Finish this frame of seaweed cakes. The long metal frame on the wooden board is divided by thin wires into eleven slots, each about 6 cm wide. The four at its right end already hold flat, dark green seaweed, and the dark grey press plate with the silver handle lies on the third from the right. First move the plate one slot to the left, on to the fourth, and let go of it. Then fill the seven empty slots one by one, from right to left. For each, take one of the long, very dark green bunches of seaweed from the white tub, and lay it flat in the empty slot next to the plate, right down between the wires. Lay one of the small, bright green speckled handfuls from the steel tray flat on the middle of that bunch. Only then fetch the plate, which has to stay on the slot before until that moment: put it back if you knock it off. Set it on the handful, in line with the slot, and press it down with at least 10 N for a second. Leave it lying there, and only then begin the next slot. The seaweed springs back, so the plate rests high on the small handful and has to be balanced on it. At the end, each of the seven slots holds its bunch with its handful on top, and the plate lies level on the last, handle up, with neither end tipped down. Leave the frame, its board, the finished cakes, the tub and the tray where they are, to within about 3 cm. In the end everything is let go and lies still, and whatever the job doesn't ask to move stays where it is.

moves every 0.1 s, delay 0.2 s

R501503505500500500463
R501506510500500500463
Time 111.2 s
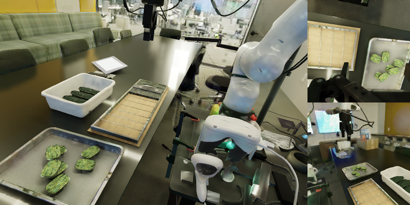C530 R501533411499599485486485402088e619456400

R502512519501501500466
R503517528501501500475
R504523537502500500484
R505526542502500501494
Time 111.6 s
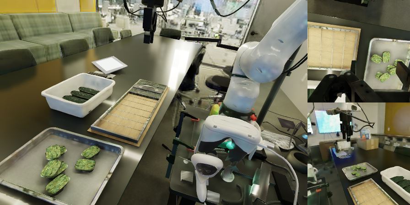C530 R501534412499599485485485402066e619455400

R505528544503500501500
R505528545503500501500
R505528544503499501500
R505528544503499500500
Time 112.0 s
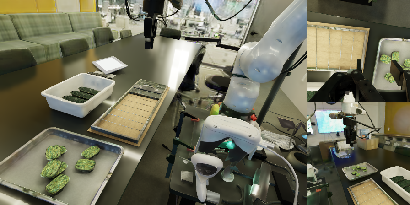C530 R502541424499599485483486403051e616455401

R505528544503499500500
R505527544503500500500
R505527544503500501500
R505527544503500501500
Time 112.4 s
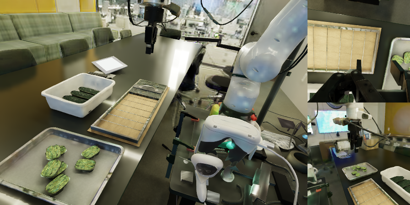C530 R503549436500599487482487403051e612454403

R506527543503499500500
R506527543503499500500
R506528543503499500500
R505528544503499500500
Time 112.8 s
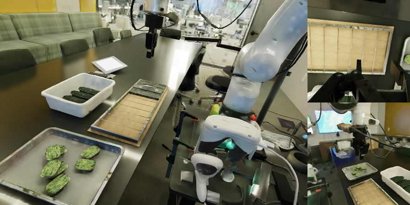C530 R504556449499599488480489403051e607453406

R505527544503499500500
R505527545503499500500
R504526545503500500500
R504525546503500500500
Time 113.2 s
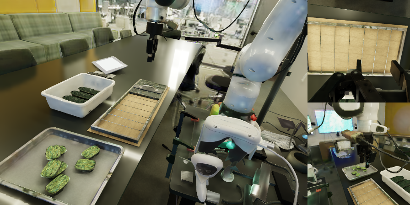C530 R505563459499599490479490403051e602453409

R503525547503499500500
R503525547503499499500
R502525547503499499500
R502525547503499499500
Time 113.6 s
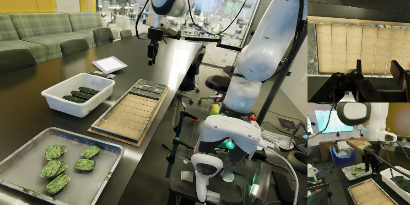C530 R507572472499600491478491403051e594453413

R502525547
R502525546502500500500
R501525546
R500525545502500501500
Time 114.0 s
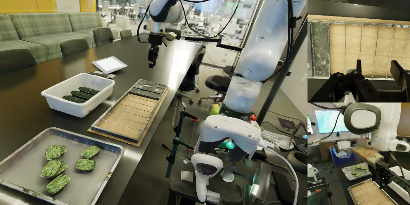C530 R509579485500600494477494403051e586455419

R499526545
R499526545502500501500
R499526545
R499526545501501501500
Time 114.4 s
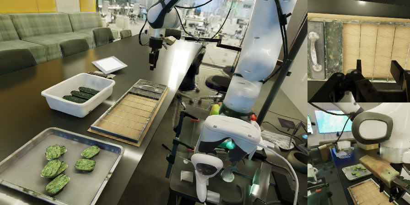C530 R510586496500600496476496403051e579458424

R499526546
R499526546501501501500
R500527546
R500527546502500501500
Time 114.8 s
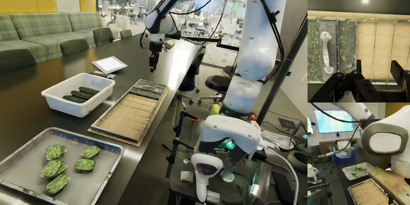C530 R512594509501600497475497403051e570463432

R498519534
R497518532
R496515529
R497514528501500502500
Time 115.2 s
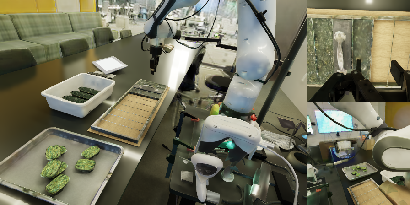C530 R513601520501600498474498404051e564468438

R497511522
R497510519
R496509517
R496508516
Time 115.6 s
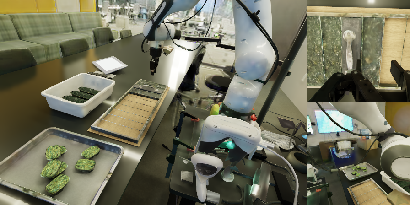C530 R513605527502600499473499404051e561472442

R497507514
R497507513501500502500
R497506512
R496506511
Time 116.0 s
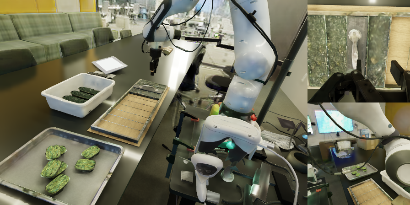C530 R514607531502600499473500404051e559475445

R496506511
R496504509
R496503507
R496502505
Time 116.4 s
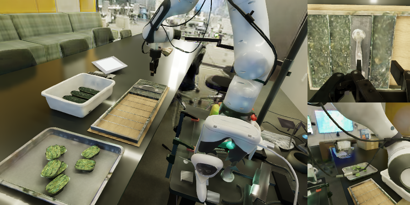C530 R514608533502600500472500404051e558476446

R496501503
R496500503
R497500502
R498500502
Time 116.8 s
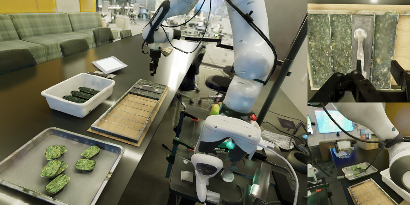C530 R514609534502600500472500404051e558477447

R499501502
hold
hold
hold
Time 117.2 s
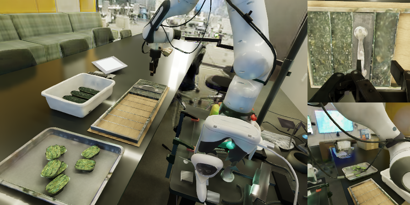C530 R513609534500600500473500404051e558477447

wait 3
R498507503
R496514505
R493526510
R490535514500501500500
R489541516
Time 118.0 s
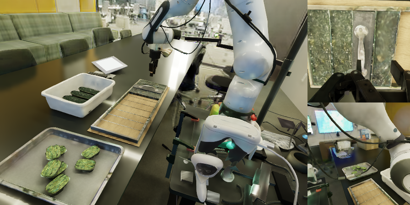C530 R512611535500600500473500404051e557479449

R489543517500502500500
R490542515
R492537513
R493531510
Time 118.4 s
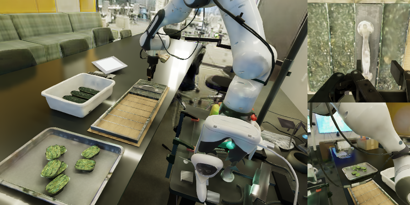C530 R510622538500600500471499404051e553487454

R495519508
R496515505
R497512504
R498511502
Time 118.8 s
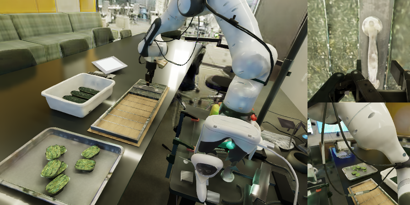C530 R508632541500600500471500404051e551494458

R499511502
R499510501
R499510501
R499510501
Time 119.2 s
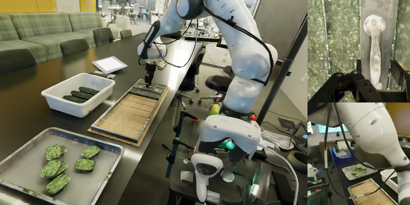C530 R508635541500600500471500404051e550497459

R499509501
R499506501
R499503501
hold
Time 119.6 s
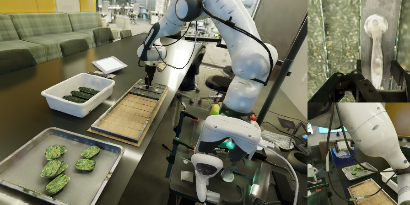C530 R508638541500600500470500404051e549499460

hold
hold
hold
hold
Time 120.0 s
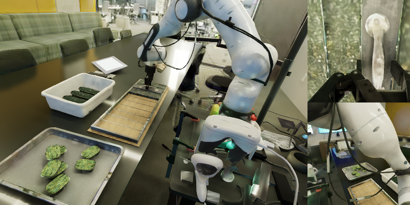C530 R507638542500600500471500404051e549499460

hold
R501499499500500499460
R501499499500500499460
R501499499500500499460
R501499499500500499462
R501498499500500499472
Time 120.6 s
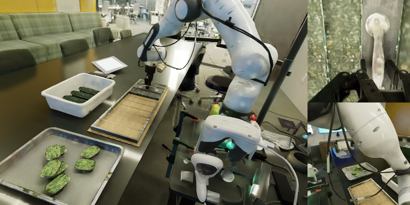C530 R507638542500600500471500404034e549499460

R501498500500501499481
R501493501501500500481
R501489501501500500481
R501482498
R500476495
R498477487
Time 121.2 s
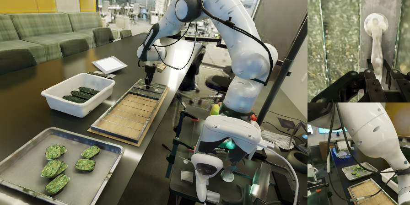C530 R507638541500600499471499404019e549499460

R498479480500499499490
R496483473
R496486469
R497488468
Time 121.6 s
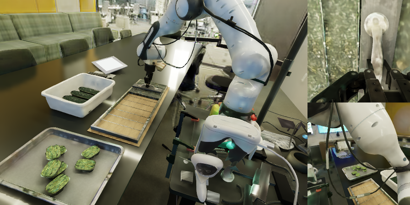C530 R506636541499600500471500404019e549497459

R498489469
R501489477
R502491479501501500490
R503492481
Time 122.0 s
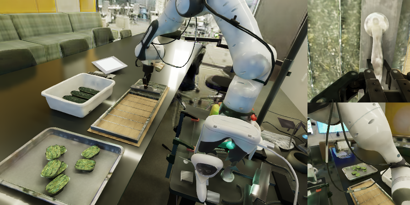C530 R503635532500600499474499404019e548494455

R502493482
R502493485
R501494488
R501496490
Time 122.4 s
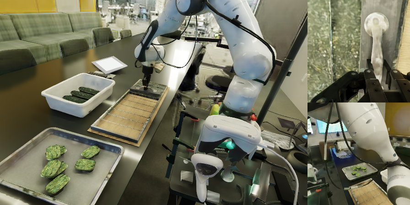C530 R503636529500600499474499403019e548493453

R501498492
R501500492
R500502492
R500502492
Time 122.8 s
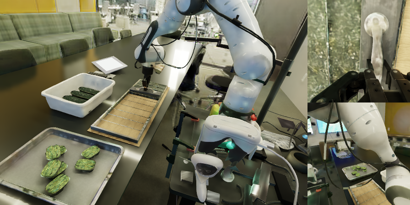C530 R503636528500600500475500403019e547493453

R500501493
R500500494
R500500494
R500500494
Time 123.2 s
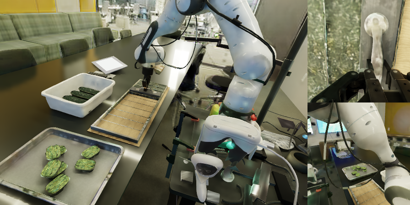C530 R503637527500600500475500403019e547493453

R501500495
R501500495
R501499496
R501499496
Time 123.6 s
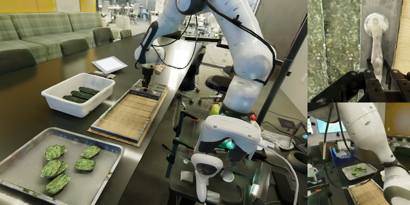C530 R503637527500600501473500404019e547492453

R501499497
R502497500
R502497500
R502497500499499499539
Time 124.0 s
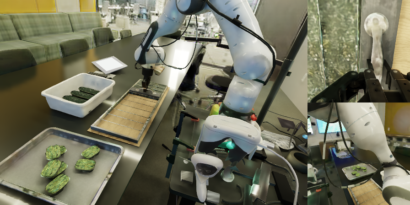C530 R503637526499600500472500404019e547492453

R502497500499499499539
R502497500499499499539
R501497502500499500529
R501490503501499500521
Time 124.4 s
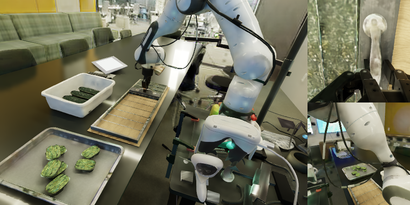C530 R503637525500600500472499404033e547492453

R501485503501499500512
R501472502501500501500
R501461502
R498450499501500502500
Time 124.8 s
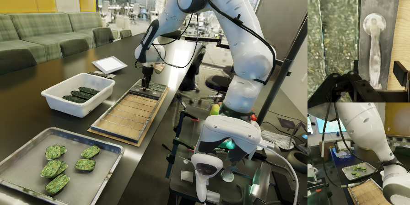C530 R503635525500600500473500404059e548491452

R494443497501501503500
R484450491501501503500
R476460487
R468476483502501501500
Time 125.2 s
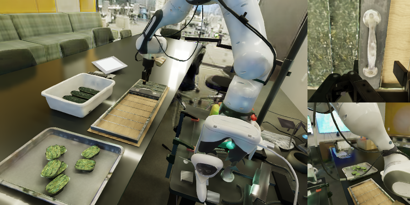C530 R501620526496600500473499404059e553483448

R462489482502501501500
R458498483
R457501485502502501500
R454502488502502502500
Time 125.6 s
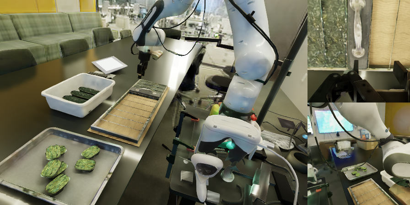C530 R492611520494600500473499404059e554478443

R451502491502502502500
R450504492502502502500
R448506493502501502500
R448508493
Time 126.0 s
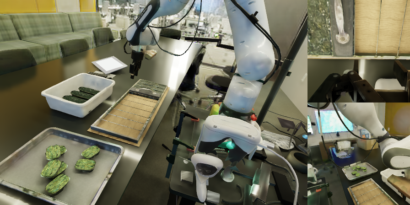C530 R481609513491600501472499404059e551478440

R447509493502501501500
R447509493502502501500
R446509492502502501500
R446509491502502501500
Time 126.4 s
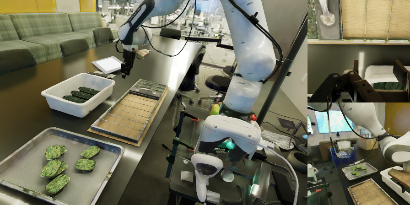C530 R468608508489599502472499404059e547480438

R446509491502501502500
R446509491
R447510491502501502500
R446510491
